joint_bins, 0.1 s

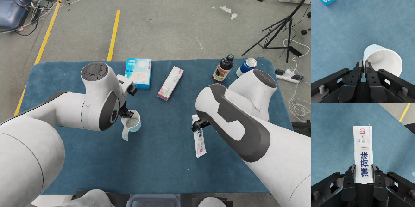R joints -7 -17 10 -157 28 128 89, 336 -170 172, -16 31 -93, -46 81 35, 32. L joints 7 -13 -22 -156 -12 142 -23, 378 147 160, -2 -4 -100, -45 -89 4, 5. Camera 148 -15 866, 38 3 -93, 6 -100 -1

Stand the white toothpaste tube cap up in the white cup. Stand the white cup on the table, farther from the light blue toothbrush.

135 125 126 127 140 130 107 0 134 125 136 124 130 128 140 1
